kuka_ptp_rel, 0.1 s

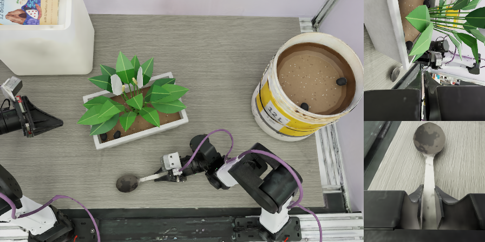R joints 43 111 28 53 -56 -26, 159 32 18, -23 94 -26, 97 24 1, 15. L joints 32 102 72 -80 71 25, 288 303 184, 41 -86 -31, 7 -31 95, 0. Camera 3 0 1054, 31 -4 -95, -1 -100 4

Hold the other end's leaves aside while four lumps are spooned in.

R: PTP_REL {A1 0.02, A2 -0.16, A3 -0.10, A4 0.10, A5 0.12, A6 0.01}
R: GRIP(0.0)
